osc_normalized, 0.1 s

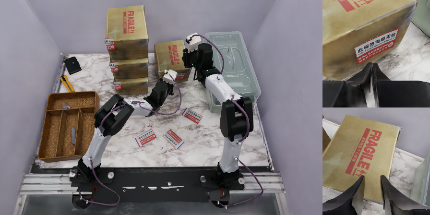R 572 -123 194, 85 42 -31, 46 -88 7, 25. L 494 -60 79, 91 -40 -15, -40 -92 -1, 0. Camera -133 -19 982, 46 1 -89, 4 -100 1

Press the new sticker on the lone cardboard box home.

[0.004, 0.002, 0.000, 0.000, -0.004, 0.007, 0.37, 0.033, 0.006, 0.001, 0.000, 0.000, 0.000, 1.00]
